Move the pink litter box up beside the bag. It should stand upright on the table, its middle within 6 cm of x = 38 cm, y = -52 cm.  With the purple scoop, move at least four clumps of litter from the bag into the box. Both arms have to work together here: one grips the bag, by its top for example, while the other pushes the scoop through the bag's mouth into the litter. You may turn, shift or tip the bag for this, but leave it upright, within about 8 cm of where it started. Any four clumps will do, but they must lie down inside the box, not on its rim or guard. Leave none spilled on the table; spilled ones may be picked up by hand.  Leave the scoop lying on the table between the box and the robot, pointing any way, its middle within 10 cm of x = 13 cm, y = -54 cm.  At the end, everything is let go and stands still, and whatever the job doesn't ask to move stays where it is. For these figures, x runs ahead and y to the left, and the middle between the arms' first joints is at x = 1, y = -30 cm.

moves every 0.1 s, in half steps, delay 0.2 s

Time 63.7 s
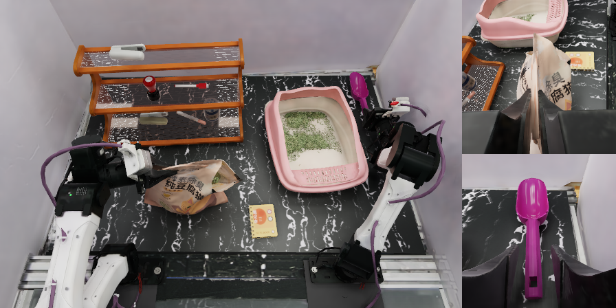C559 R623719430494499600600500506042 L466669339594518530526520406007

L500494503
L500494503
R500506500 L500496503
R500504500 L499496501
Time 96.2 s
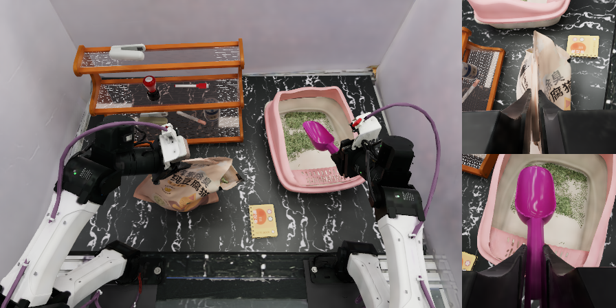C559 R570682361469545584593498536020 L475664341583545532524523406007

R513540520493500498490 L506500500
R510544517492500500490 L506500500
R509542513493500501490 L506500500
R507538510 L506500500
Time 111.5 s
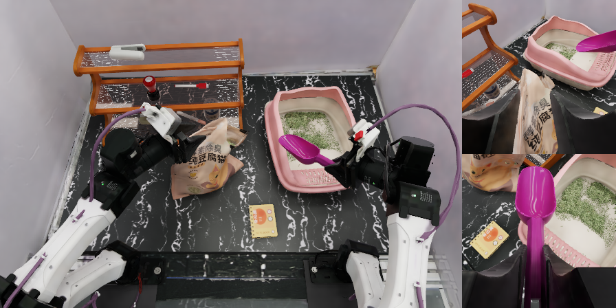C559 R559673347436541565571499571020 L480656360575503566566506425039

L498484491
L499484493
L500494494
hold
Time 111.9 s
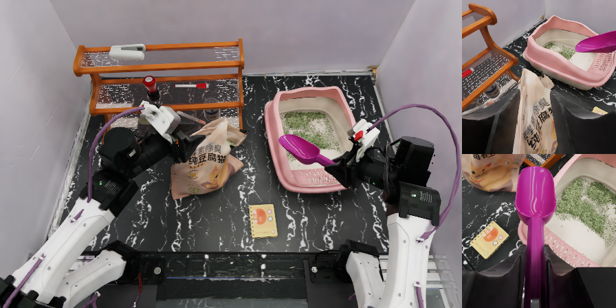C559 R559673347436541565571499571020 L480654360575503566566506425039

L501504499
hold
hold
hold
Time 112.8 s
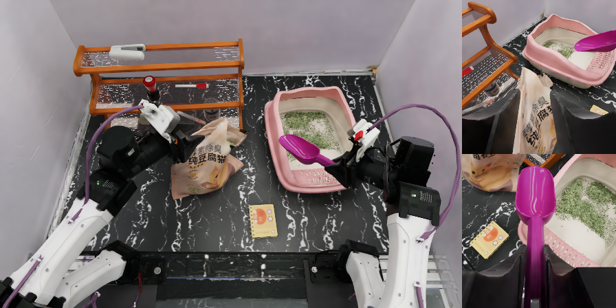C559 R559673347436541565571499571020 L480653359575506566566505425039

L501568528457490547500
L497578524454490550500
L492570518454488550500
L489562515457490550500
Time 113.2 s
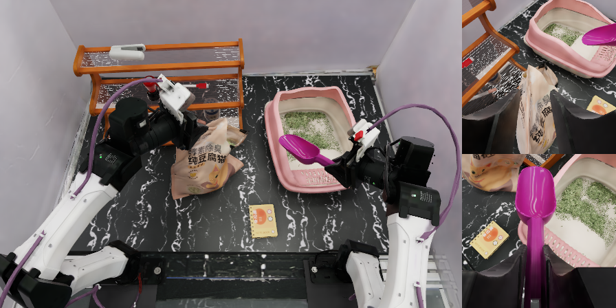C559 R559673347436541565571499571020 L482654366571527565567504426039

L491558517458490549500
L491558517459492548500
L498558518470494538500
L503560519477496529500
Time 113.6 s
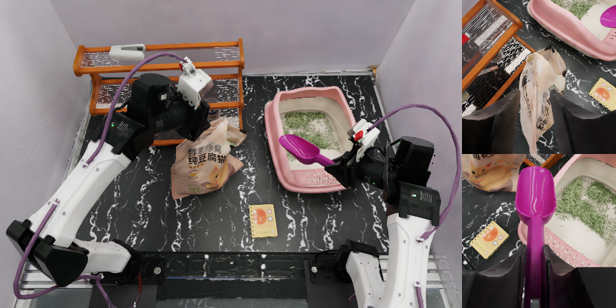C559 R559673347436541565571499571020 L483658371560552561570504429039

L505572512488498519500
L509572513494500511500
L508568506497500508500
L506570503497500508500
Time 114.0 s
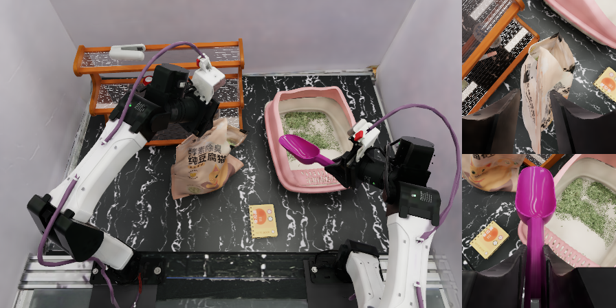C559 R559673347436541565571499571020 L484665374552565556571504430039

L504550502498500507461
L504532502501500504461
L503520503503502503475
L501518504503500503493
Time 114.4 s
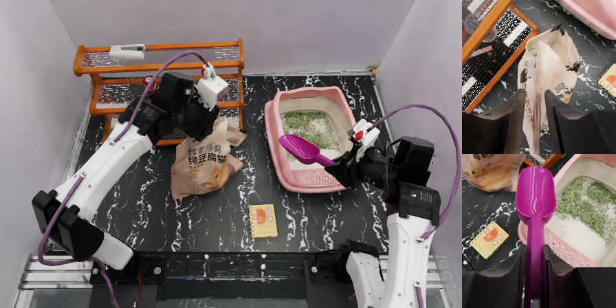C559 R559673347436541565571499571020 L485672374550568554571504429017

L503518503503500503493
L503518503503500503493
L509498513509500498493
L515478522515500492493
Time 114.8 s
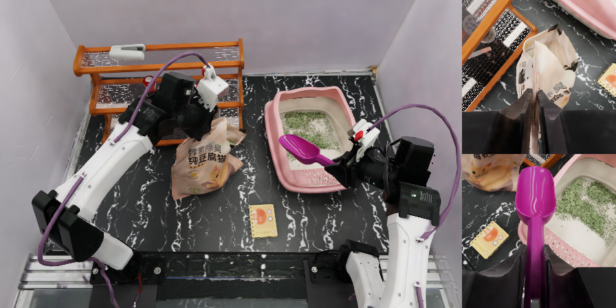C559 R559673347436541565571499571020 L485672374550567554570504429008

L516462523519500488493
L514446525525502483493
L503434516528502477493
L488422505531502475493
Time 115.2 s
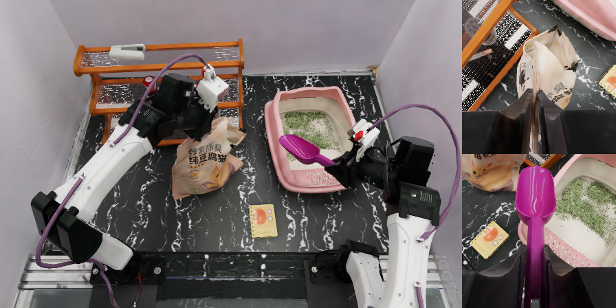C559 R559673347436541565571499571020 L485672375551566555570505429008

L468418489531504469493
L450412472530504467493
L436412456529506466493
L433412447529508466493
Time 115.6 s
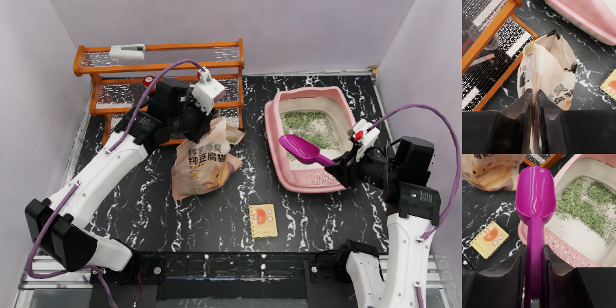C559 R559673347436541565571499571020 L483672374554560558570505429008

L455412460529510466493
L461418457527512464493
L464422454527514464493
L469424457527514464493
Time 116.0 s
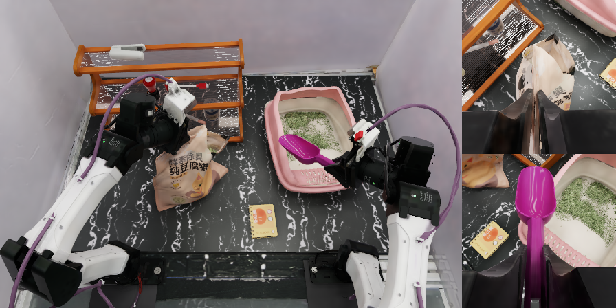C559 R559673347436541565571499571020 L470671366557555561572502431008

L461428449527514462493
L460428444529516460493
L470428452529518463493
L469432448529520463493
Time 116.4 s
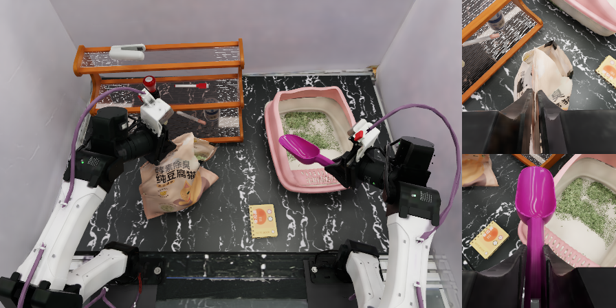C559 R559673347436541565571499571020 L461671360561547564573496432008

L470432443530524465493
L480430451531524466493
L474438445534522469493
L473444441535524471493
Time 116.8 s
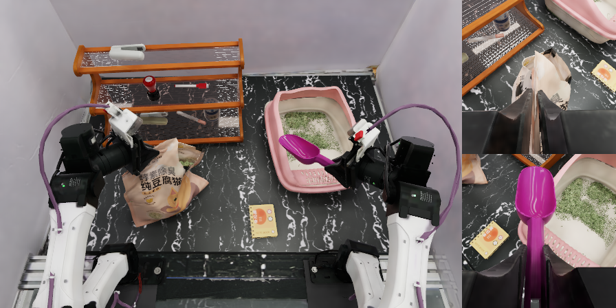C559 R559673347436541565571499571020 L449669354564533570576489436008

L487448447534528475493
L488460460528526480493
L492472467522524485493
L501476472518524487493
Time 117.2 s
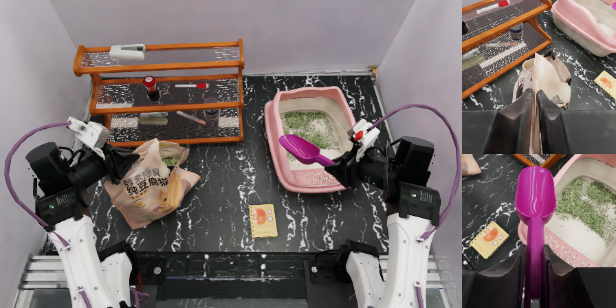C559 R559673347436541565571499571020 L441665350562520576578489439008

L508480476510522488493
L524484494502514496493
L531486510493508501493
L548490526485502511493
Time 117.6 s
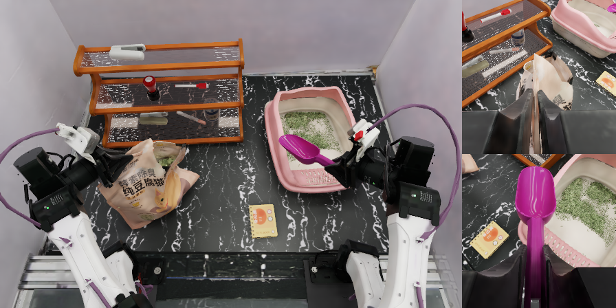C559 R559673347436541565571499571020 L438663348564515575577492436008

L562490538479498519493
L571484546479496524493
L568474551482492527493
L545454546493488522493
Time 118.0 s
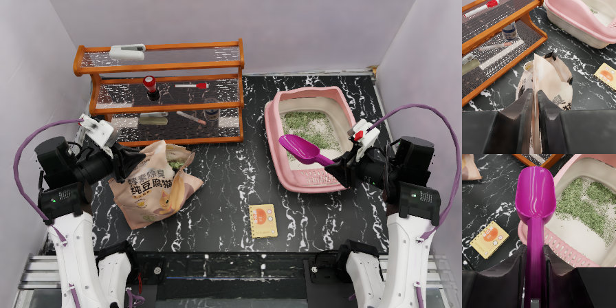C559 R559673347436541565571499571020 L447668351567527569573493432008

L539450549496486520493
L543450553499486517493
L543452547503490516493
L553446552506494513493
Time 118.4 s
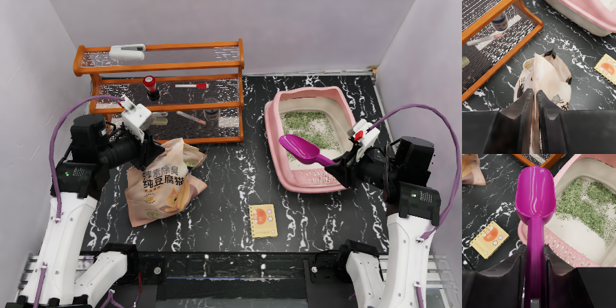C559 R559673347436541565571499571020 L457669357563544564573496431008

L558438555509496510493
L557436554510496508493
L565440557511498506493
L567448558510498508500
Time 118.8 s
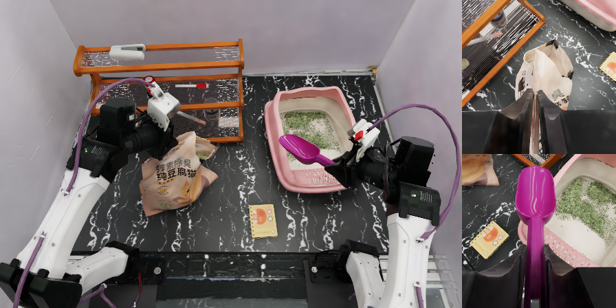C559 R559673347436541565571499571020 L466669363557555561572501431005

L564460558507498510500
L560472554504498513500
L545488540499498511498
L534502526494498514498
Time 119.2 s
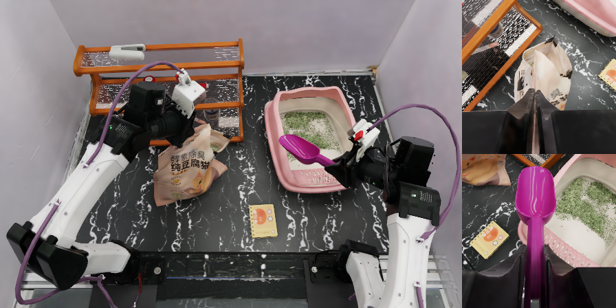C559 R559673347436541565571499571020 L476668370554561558571504430003

L522516515489498515498
L517528506486498518498
L507540496484500518498
L496550487481500517498
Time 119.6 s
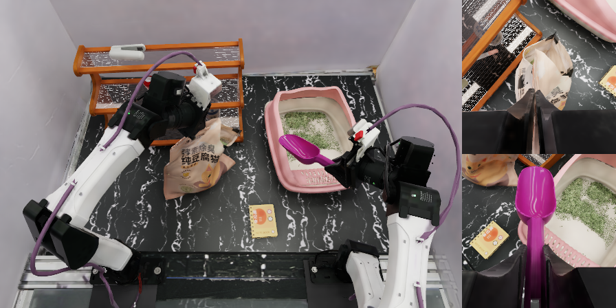C559 R559673347436541565571499571020 L482668374551564557571506430003

L494550484479500516537
L494548484479500516537
L497546481480502513530
L500530479484504506500
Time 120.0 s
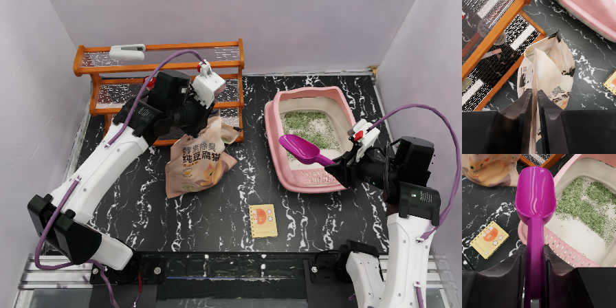C559 R559673347436541565571499571020 L482670376548566558572508431023

L495512483490502504500
L495508486491502502500
L495508486491502502500
L498476489505504490500
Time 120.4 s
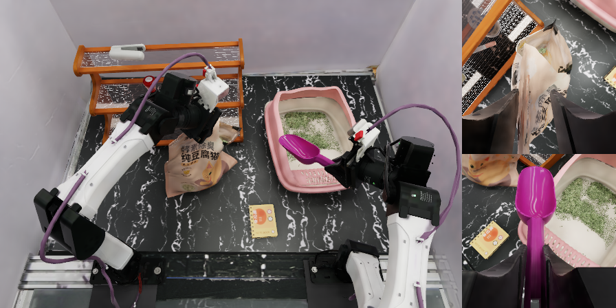C559 R559673347436541565571499571020 L483674375545571554571508430039

L499444490520504477500
L494428487531506463500
L490414477540508455500
L486414472546510450500
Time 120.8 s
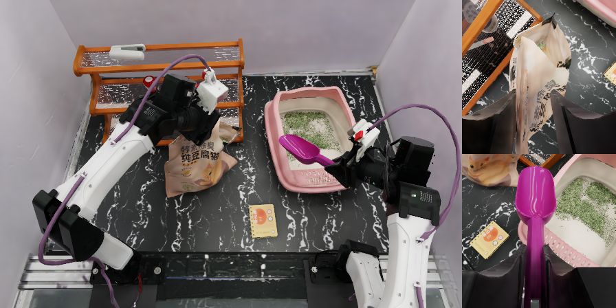C559 R559673347436541565571499571020 L482674373546570554571507430039

L486422475548510448500
L487438477543510453500
L490448483537510458500
L492452488534508463500
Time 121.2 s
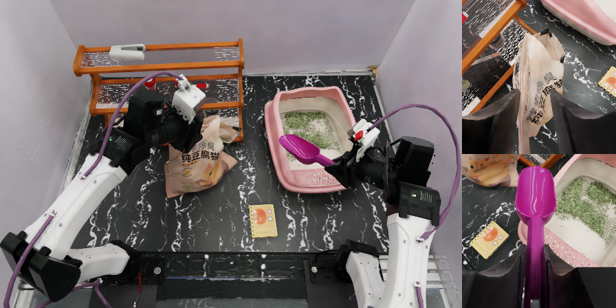C559 R559673347436541565571499571020 L477666367559549564571507430039

L500460497524506473500
L497464500522504477500
L496466501519502480500
L487474498518500481500
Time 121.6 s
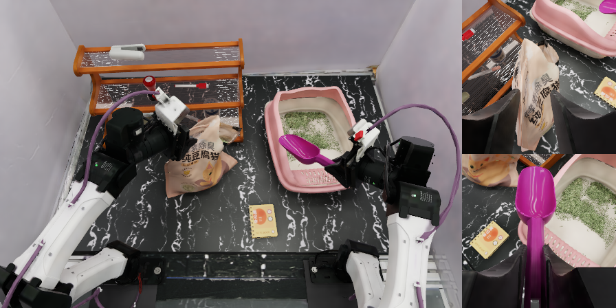C559 R559673347436541565571499571020 L475663363567533567569506428039

L486474496518500481500
L487472495518500481500
L487474495516500482500
L490476498513500485500
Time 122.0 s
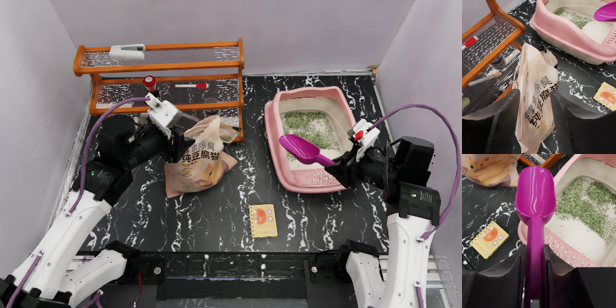C559 R559673347436541565571499571020 L473662361569525568569506428039

L494478503510500488500
L498480507509500492500
L498486507507498493500
L497488508506498495500
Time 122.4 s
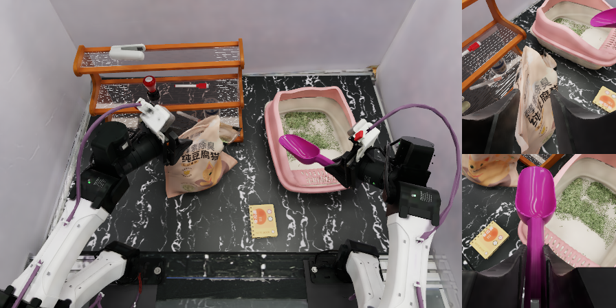C559 R559673347436541565571499571020 L472660360570519569569506428039

L497490508506498495500
L497490506504498496500
L498490504
L499494501
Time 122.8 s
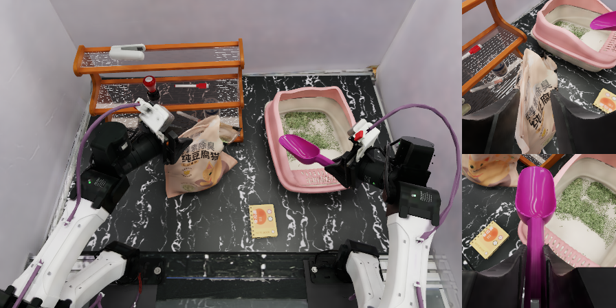C559 R559673347436541565571499571020 L472660361570517569569506428039

hold
hold
hold
hold
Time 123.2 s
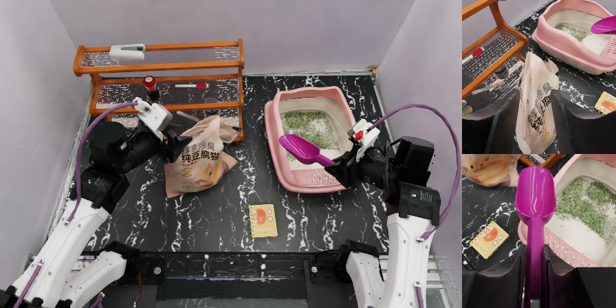C559 R559673347436541565571499571020 L472659361570515570570506428039

L495500494502500496500
L491500490505500493500
L486500488508500490500
L488496487510500491500
L489492488512502489500
L491492490512502489500
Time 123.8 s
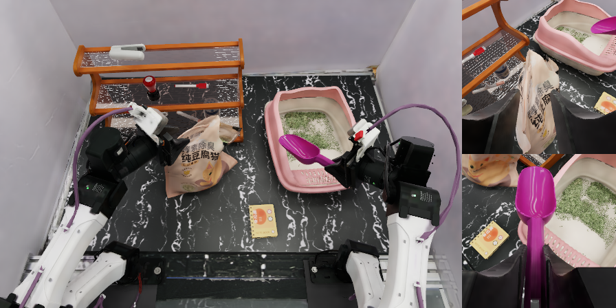C559 R559673347436541565571499571020 L470659360570512570570506429039

L495492494509502492500
L500494497506502495500
L503496500
hold
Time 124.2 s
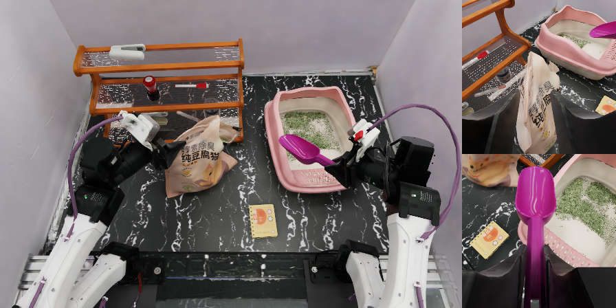C559 R559673347436541565571499571020 L468658358570505571571506429039

L500504503
L500504503
L500504503
hold
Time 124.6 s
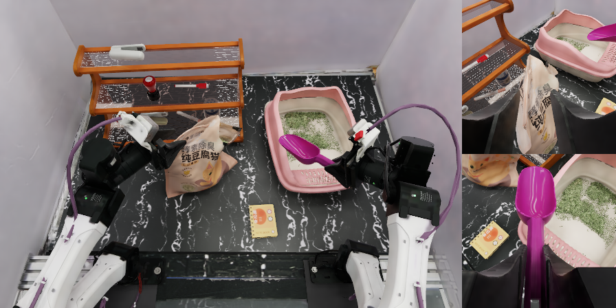C559 R559673347436541565571499571020 L468657358571503570570507429039

hold
L496504522503496497500
L492506542510492496500
L498522548515492492500
L505540544516496488500
L511550530512498489500
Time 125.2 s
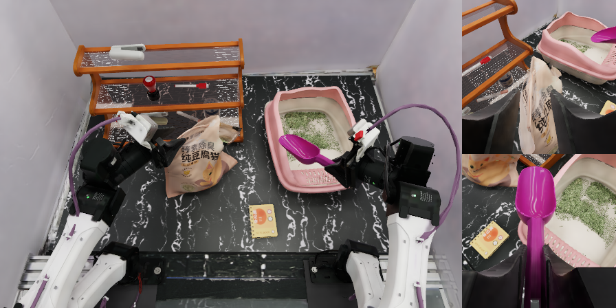C559 R559673347436541565571499571020 L467659360570501571571507430039

L512542522512498492500
L509524516509498495500
L508518509507498496500
L505502506506498497461
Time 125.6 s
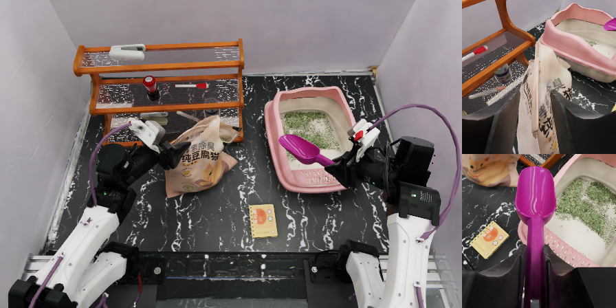C559 R559673347436541565571499571020 L469672366570500572572504430039

L506498503504498499461
L506494503504498499475
L504494504504498499492
L504494504504498499492
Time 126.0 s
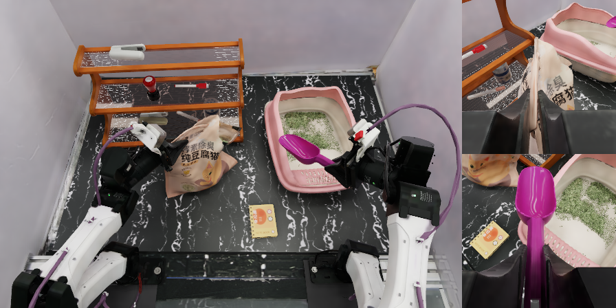C559 R559673347436541565571499571020 L469674366570498572572505430009

L504492504503498500492
L503462506514498498492
L503432506526496496492
L501414507531498493492
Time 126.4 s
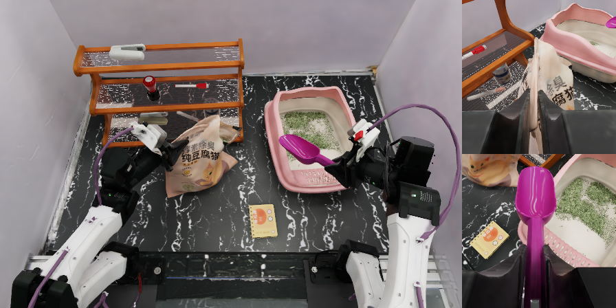C559 R559673347436541565571499571020 L469674366570498572572505430009

L500384508543496491492
L498354510553496490492
L497354508550496490492
L495356507550496490492
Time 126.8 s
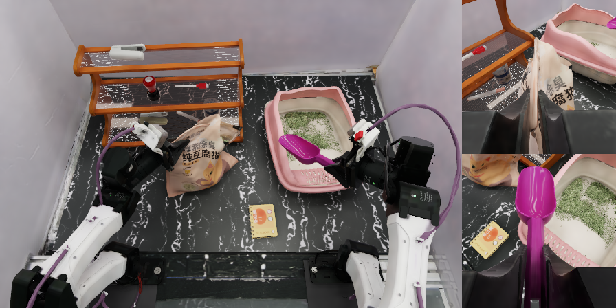C559 R559673347436541565571499571020 L470674367569497572572505431009

L496356504550496490492
L494356503550496490492
L494356503550496490492
L494356503550496490492
L493344504554496488492
L494346503554496488492
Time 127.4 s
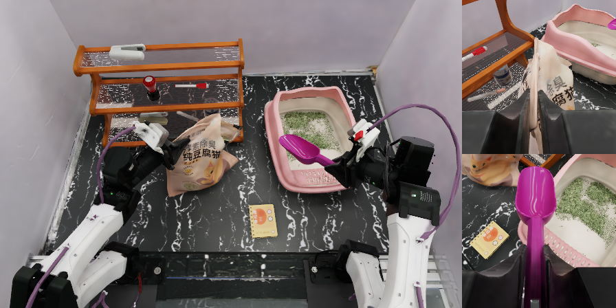C559 R559673347436541565571499571020 L470674367569497572572505431009

L496350501554498488492
L510340505550500492493
L511346503550500492493
L510348502549500491493
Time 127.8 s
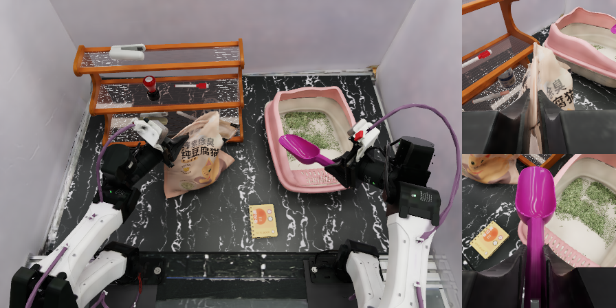C559 R559673347436541565571499571020 L469671368568497573573507432008

L502356496552500488493
L511340503550500492494
L513340502550502492494
L508342500551502491494
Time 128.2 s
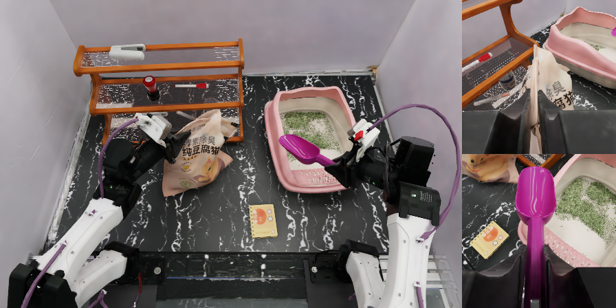C559 R559673347436541565571499571020 L471669369568499573573508432007

L500350494552502488494
L513342491548508494494
L515342489548508494495
L513344491550508492495
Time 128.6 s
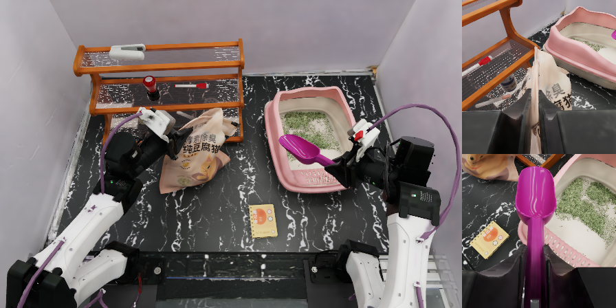C559 R559673347436541565571499571020 L473667371568501573573509432006

L509352489553508490495
L519342488550514495495
L519340488551514494495
L517338490553512493495
